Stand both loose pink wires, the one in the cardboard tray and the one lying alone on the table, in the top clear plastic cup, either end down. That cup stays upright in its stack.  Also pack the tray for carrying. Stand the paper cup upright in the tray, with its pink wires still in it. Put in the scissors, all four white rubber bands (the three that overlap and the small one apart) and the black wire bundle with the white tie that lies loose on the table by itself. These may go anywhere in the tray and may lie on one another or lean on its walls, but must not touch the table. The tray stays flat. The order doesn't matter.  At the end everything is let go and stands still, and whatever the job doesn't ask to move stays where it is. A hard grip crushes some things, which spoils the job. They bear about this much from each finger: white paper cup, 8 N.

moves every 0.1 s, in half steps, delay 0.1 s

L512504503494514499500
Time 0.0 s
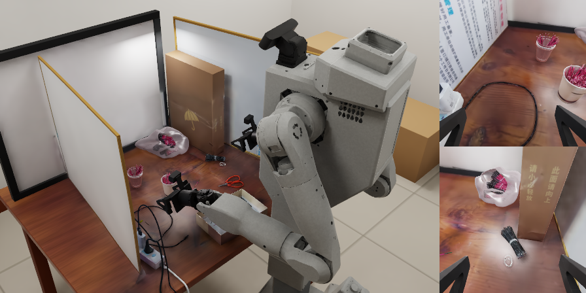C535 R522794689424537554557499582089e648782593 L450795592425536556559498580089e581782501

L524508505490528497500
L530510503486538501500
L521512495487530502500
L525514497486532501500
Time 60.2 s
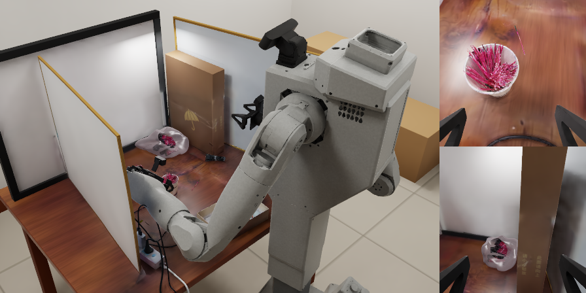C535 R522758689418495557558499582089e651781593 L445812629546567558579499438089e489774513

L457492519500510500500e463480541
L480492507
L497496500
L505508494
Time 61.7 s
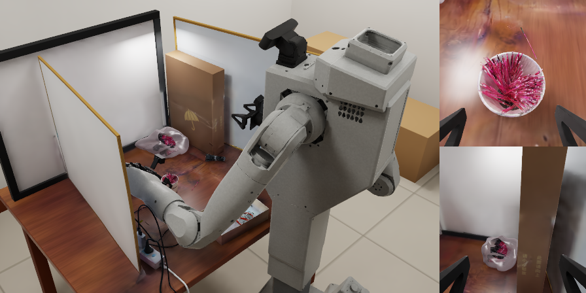C535 R522758689418495557558499582089e651781593 L447819640551566555574500433089e486774525

L526532528
L519524523
L509514513501500502495
L502506506501500502495
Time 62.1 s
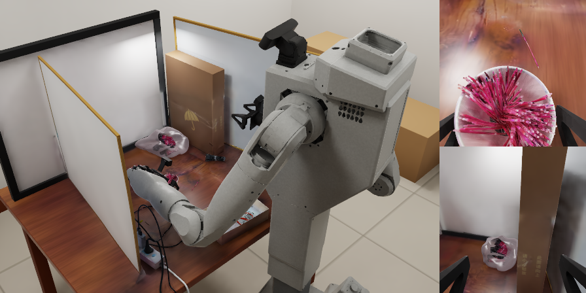C535 R522758689418495557558499582089e651781593 L451824644551566555574500433088e489776528

L500500503500500500495
L500500500500500500495
L500500500500500500495
L501500502500500500495
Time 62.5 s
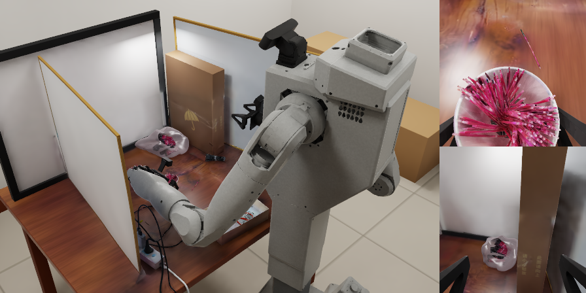C535 R522758689418495557558499582089e651781593 L451825644550566555574500433080e489776528

L500500503500500500495
L501500502500500500495
L500500500500500500495
L500500500
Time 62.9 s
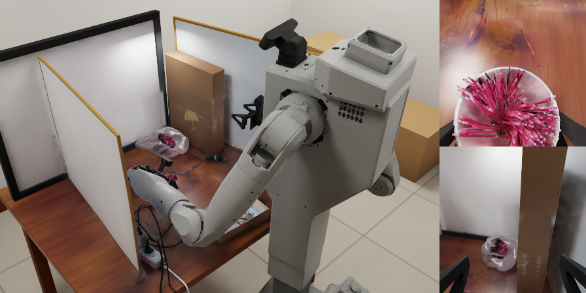C535 R522758689418495557558499582089e651781593 L451825644550566555574500433072e489776528

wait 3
L500496500
L500490500
L500474500
L500458500
L499452498
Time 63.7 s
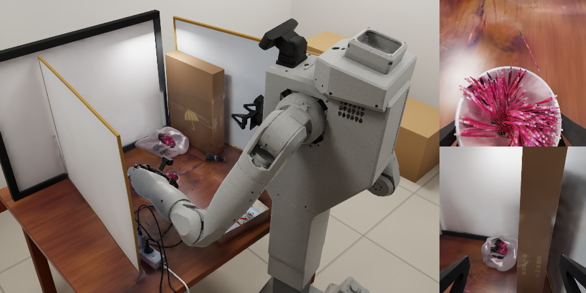C535 R522758689418495557558499582089e651781593 L452822645551566555573499432070e489776528

L496454498
L491472494
L492488496
L496496495
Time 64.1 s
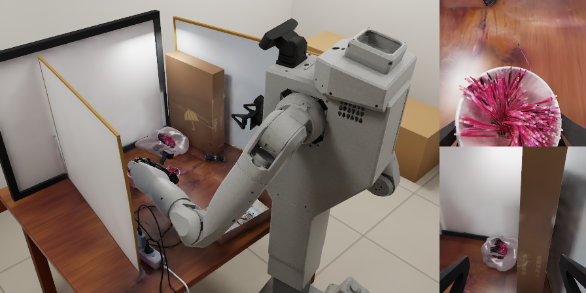C535 R522758689418495557558499582089e651781593 L452816645551566555573500432070e488776527

L498498497
L498500497
hold
hold
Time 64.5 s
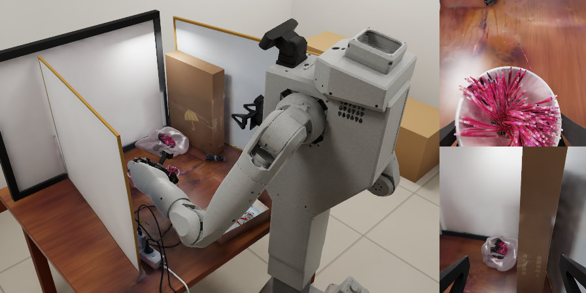C535 R522758689418495557558499582089e651781593 L452816645551566555574500432070e488775526

hold
L518494480500502500500
L536486461500504500500
L558478436500508500500
L572486416497512500500
L579488408497514500500
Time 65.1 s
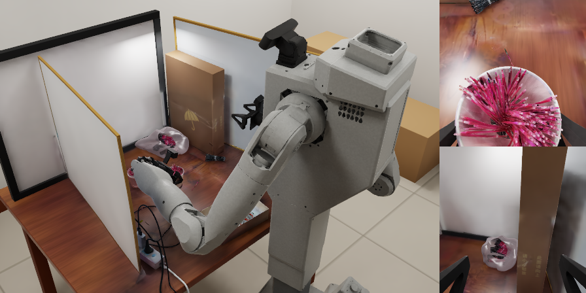C535 R522758689418495557558499582089e651781593 L459810637553566554571501429070e490776517

L577486412498514501500
L577484415498514501500
L579486415500516500500e510472404
L579490415500518500500e505466408
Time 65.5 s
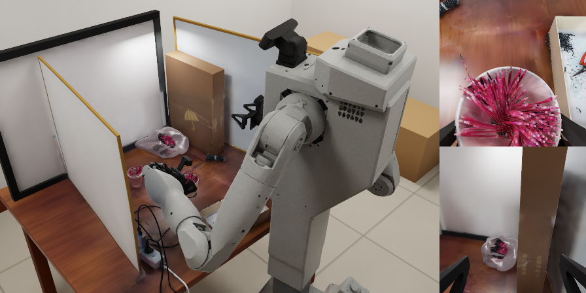C535 R522758689418495557558499582089e651781593 L478806619559566547562500422070e495773497

L577496412497520502500
L579502418498526501500
L586508421500530500500
L582524426500532500500
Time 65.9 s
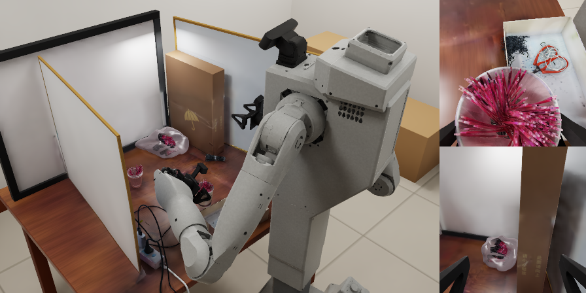C535 R522758689418495557558499582089e651781593 L491805605564567538550501413070e496768484

L582536429499534498500e496468456
L555554453500524500500e492480476
L523568471500512503500
L497558492
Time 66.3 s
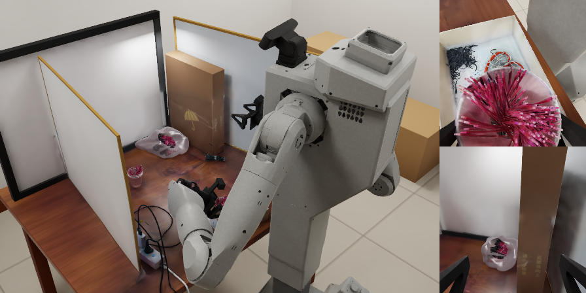C535 R522758689418495557558499582089e651781593 L506814591572566523531499405070e497764476

L500554500
L505534506
L506520508e494502509
L502508506e491498504
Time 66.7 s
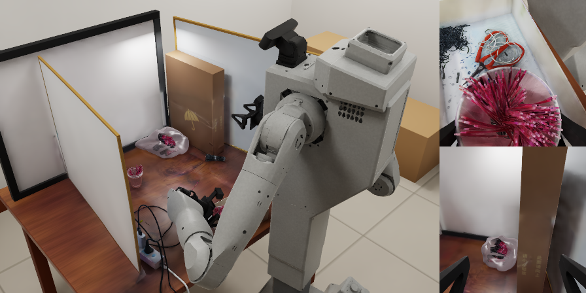C535 R522758689418495557558499582089e651781593 L505823591571567523531500405070e498765477

L498504501
L494504499498500501520
L497504500498500501520
L497502500500500500511
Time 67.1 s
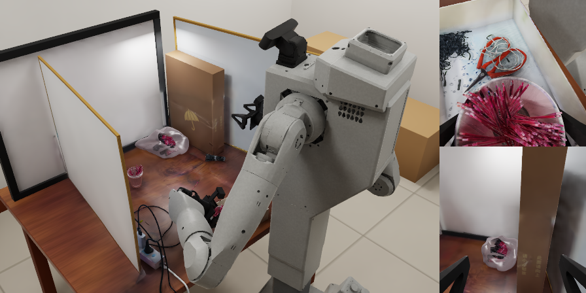C535 R522758689418495557558499582089e651781593 L507824592572566523531500405084e498765477

L498502501
hold
hold
hold
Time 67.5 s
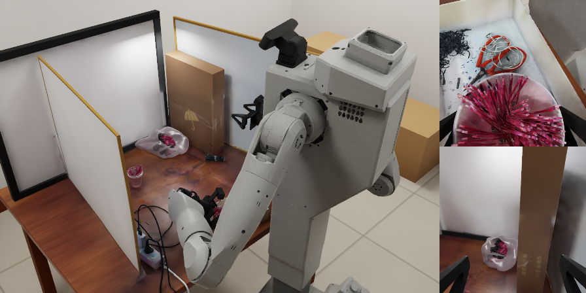C535 R522758689418495557558499582089e651781593 L506824592572566523531500405089e498765477

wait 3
L486484495
L474468492
L458444486
L448428483
L462412488
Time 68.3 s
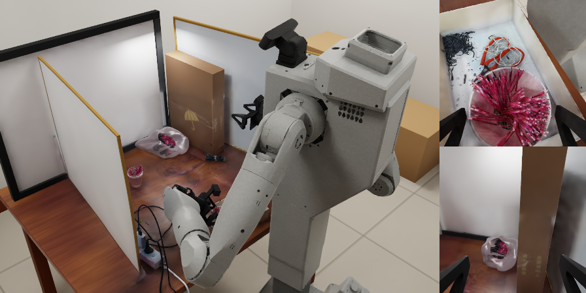C535 R522758689418495557558499582089e651781593 L500815590572565523531500405089e494761475

L480404492e453446480
L496414498e455450483
L495430496
L493462497
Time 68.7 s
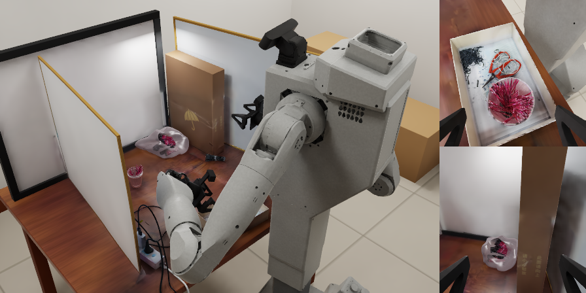C535 R522758689418495557558499582089e651781593 L498799589572565523530501405089e487754472

L499488498
L506502498
L506502498
hold
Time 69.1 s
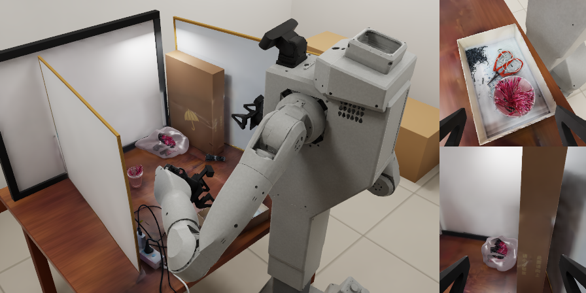C535 R522758689418495557558499582089e651781593 L496796589571567524531502405089e486752472

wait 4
R496500498e498502501
R487504492502496499500e495504504
R473506487505490496500e489506508
R462512481508486494500e482510513
R450514475510482493500e477514516
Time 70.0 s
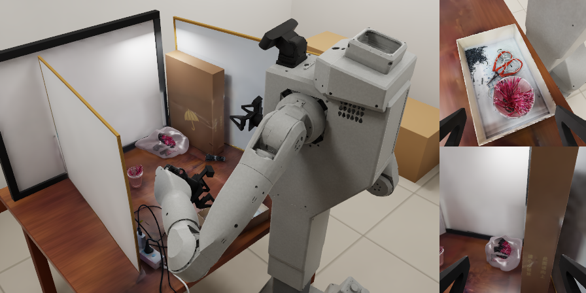C535 R518760687415495553553496585089e649782594 L496796589571566524531501405089e486752472

R438520466510478490500e472516523
R431524463512476489500e467518526
R426528455515472487500e462520530
R421532449517470483500e459520532
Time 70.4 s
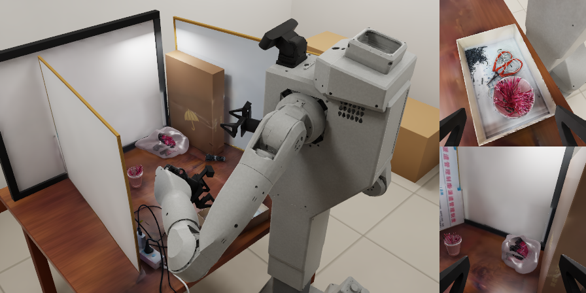C535 R506764679408498539538486591089e644784597 L496796589571566524531501405089e486752472

R417538444517468483500e454520536
R417542439519466482500e451520538
R417550437521464478500e448520540
R420556434521462475500e444518543
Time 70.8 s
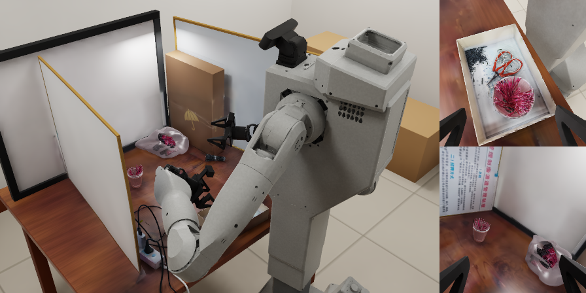C535 R489773665401508515512471595089e636788604 L496796589571566524531501405089e486752472

R424560436523464474500e441516545
R432564440525464470500e442514547
R441568442525462467500e441512548
R448570451525464467500e439510549
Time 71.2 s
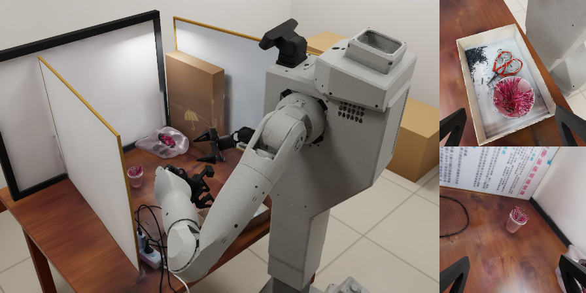C535 R475787650405529490478457587089e625791612 L496796589571566524531501405089e486752472

R455572458527466466500e439506549
R465574466527468466500e441504548
R474572477527470463500e441500548
R481570491529474462500e441498548
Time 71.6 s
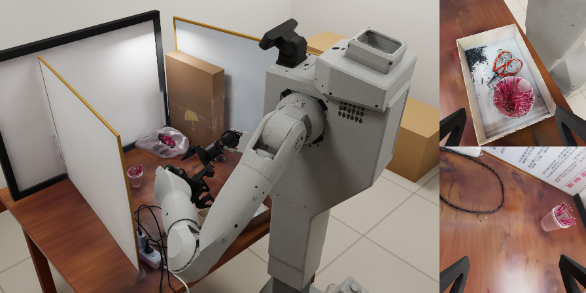C535 R468805639424559474441453566089e612792622 L496796589571566524531501405089e486752472

R487562502529476462500e441496548
R494556512527478463500e444494545
R498550521529482464500e447492543
R502544530529486464500e450490541
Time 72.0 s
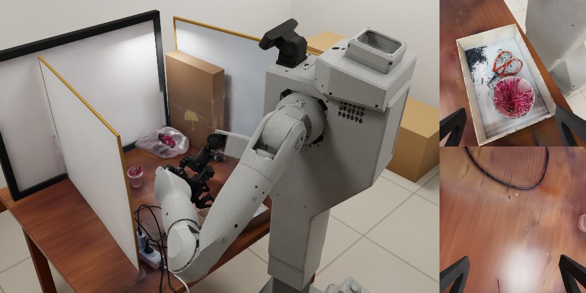C535 R467817638445580476422460547089e602791629 L496796589571566524531501405089e486752472

R506536533527488466500e454490538
R505526538525490470500e457488536
R507520540524494472500e460488534
R508516541521496475500e465488530
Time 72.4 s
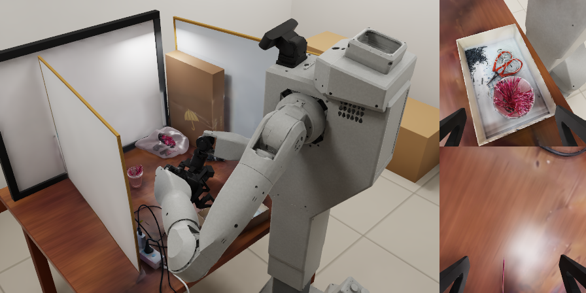C535 R469824644468594488410473534089e593790636 L496796589571566524531501405089e486752472

R507510537519496479500e470490527
R507506534517498483500e474490522
R506502528514498485500e480492517
R505502521509500489500e485494513
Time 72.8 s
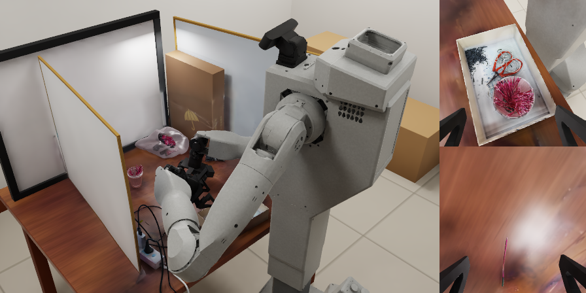C535 R471827650482598500406483528089e588788640 L496796589571566524531501405089e486752472

R501500514505500494500e490496510
R500500507e496498505
R501500504
hold
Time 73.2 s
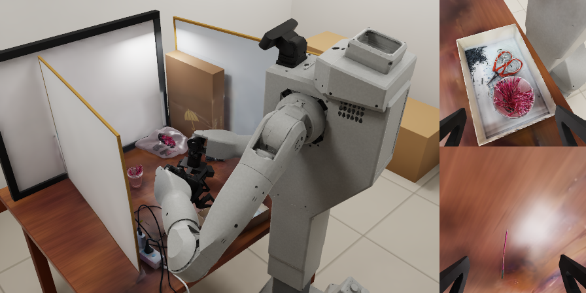C535 R472827652486599503405486528089e586787642 L496796589571566524531501405089e486752472

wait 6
R503520500499500491460
R506538501495500484460
R504548499494502482460
R501546494494500485466
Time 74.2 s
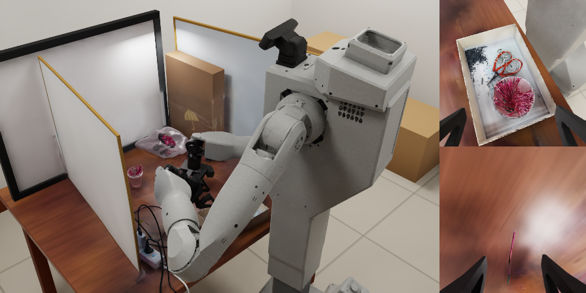C535 R474833654495600503404494529046e584786643 L496796589571566524531501405089e486752472

R497530492496500491482e482492513
R495516494498500497495e491492519
R496508498
R499508506
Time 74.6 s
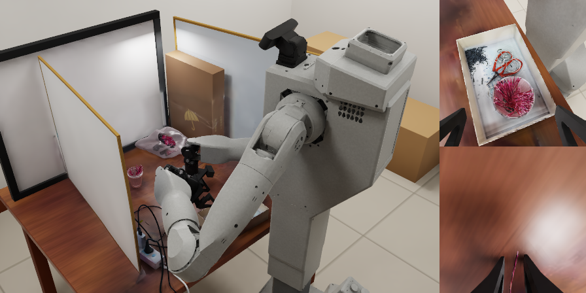C535 R473837652500600501404500528019e580785644 L496796589571566524531501405089e486752472

R501506502
R502506499
R502506499
R502506499
R502506499
R503506500
R502504499
R502504499
R500504500
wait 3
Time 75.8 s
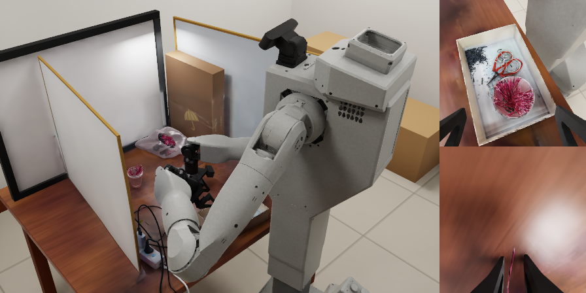C535 R472837653500600500404500529020e580785645 L496796589571566524531501405089e486752472

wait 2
R500504500
R500504500
R500504500500500500495
R500504500500500500495
R500504500500500500495
R498504501501500502495
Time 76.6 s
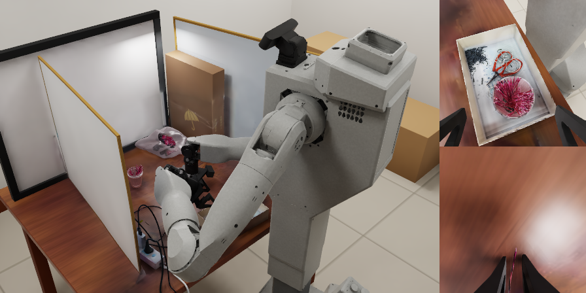C535 R473837652501600499404501529016e580785645 L496796589571566524531501405089e486752472

R497504500501500502495
R496504501502500503495
R494504502502500503495
R494504502501500504495
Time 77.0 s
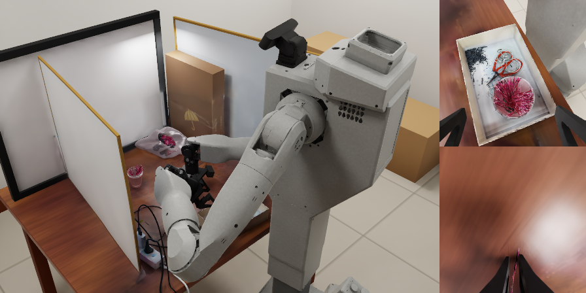C535 R474837652502600499404503529006e580785644 L496796589571566524531501405089e486752472

R490504503502498506495
R488504504502498506500
R486504505502500506500
R487504502503500508500
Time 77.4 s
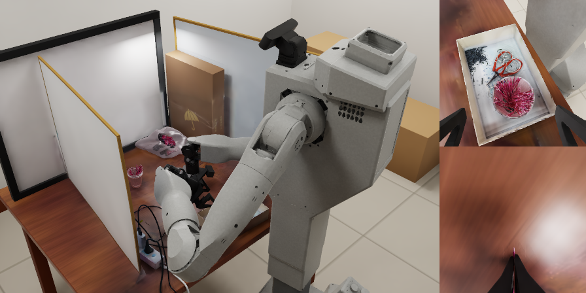C535 R474837652503600499404503529001e581785645 L496796589571566524531501405089e486752472

R488504504503500508500
R486500505502500506509
R486494505502500506500
R488476504502500506500e500492527
R488460504502498506500e500490537
R492448506
R493442507
R490456503
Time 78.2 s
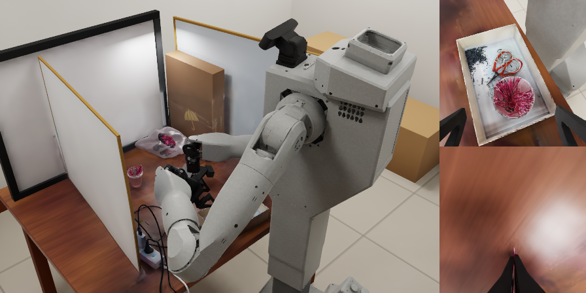C535 R475834653501600500404501528001e582784649 L496796589571566524531501405089e486752472

R493476500e495492516
R496486498e496494515
R498488501
R498488504
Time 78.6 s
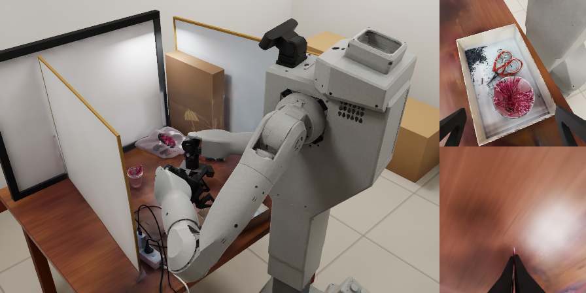C535 R474831652500600500404500528001e581783651 L496796589571566524531501405089e486752472

R497488500
R497490500
R497494500
R499496498
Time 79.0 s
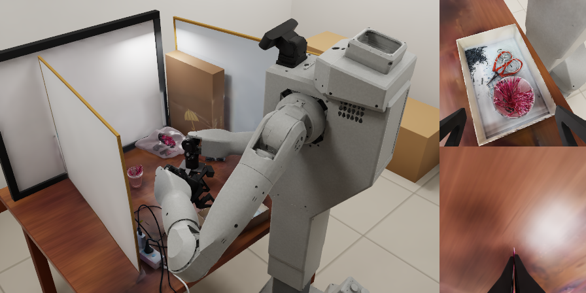C535 R473830652500600500404500528001e581783651 L496796589571566524531501405089e486752472

hold
hold
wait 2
R488486501499514506500
R477470502495526511500
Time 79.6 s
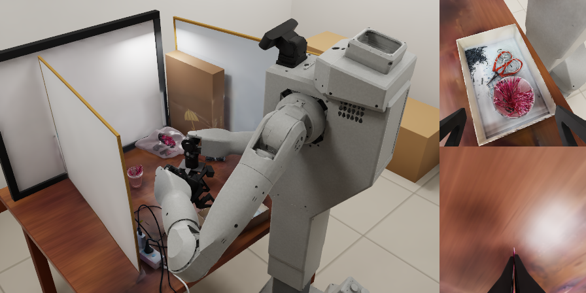C535 R473829652500600500405500530001e581783651 L496796589571566524531501405089e486752472

R461452504491538519500
R453442500490546524500e491500491
R446438497487544527500e491502487
R450442502484540526500
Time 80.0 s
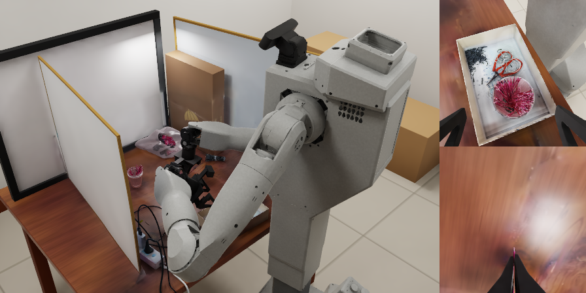C535 R465819654485599496418490556001e579783649 L496796589571566524531501405089e486752472

R451448511482536526500
R454454498480530524500
R457458492479524525500
R456462494479520525500e480510428
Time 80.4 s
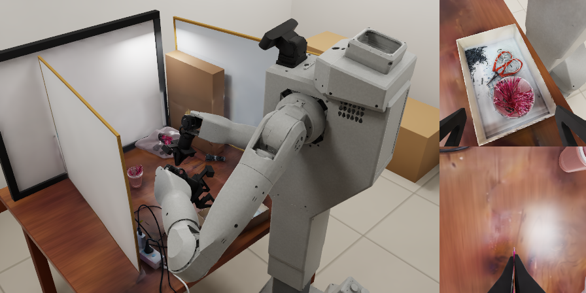C535 R455808658466593491437485576001e577784643 L496796589571566524531501405089e486752472

R462468498479516525500e478506429
R460470497479514525500
R463470493476510525500
R464472499479510525500
